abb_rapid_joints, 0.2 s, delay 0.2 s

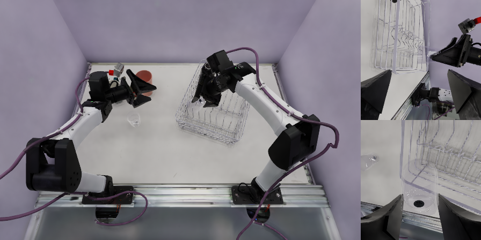R joints 28 100 95 -56 -8 44, 337 -69 212, 35 35 -87, -16 -89 -42, 50. L joints -3 83 51 9 49 -56, 361 135 238, 56 -79 -25, -9 -36 93, 87. Camera -111 12 855, 49 0 -87, 0 -100 0
T_ROB_R: MoveAbsJ [27.8,99.6,94.8,-56.0,-8.2,44.2], vmax, fine, tool0;
T_ROB_R: g_MoveTo 49.8;
T_ROB_L: MoveAbsJ [-3.3,82.6,51.1,9.3,49.3,-56.3], vmax, fine, tool0;
T_ROB_L: g_MoveTo 87.4;

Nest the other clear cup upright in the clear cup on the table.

T_ROB_R: MoveAbsJ [23.0,93.5,81.4,-28.5,-26.8,54.1], vmax, fine, tool0;
T_ROB_R: g_MoveTo 8.3;
T_ROB_L: MoveAbsJ [-7.9,89.2,46.7,39.2,49.2,-87.7], vmax, fine, tool0;
T_ROB_L: g_MoveTo 87.9;
